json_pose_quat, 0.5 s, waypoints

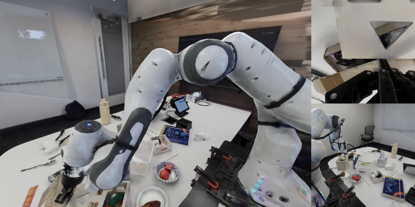R 542 523 135, 27 25 -93, -66 75 1, 0. Camera 78 553 654, 62 -71 -34, -75 -67 3
{"arm": {"position": [0.542, 0.523, 0.135], "rotation": [0.174, -0.345, 0.920, 0.070], "gripper": 0.000}}

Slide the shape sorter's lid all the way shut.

{"arm": {"position": [0.521, 0.505, 0.133], "rotation": [0.178, -0.344, 0.919, 0.072]}}
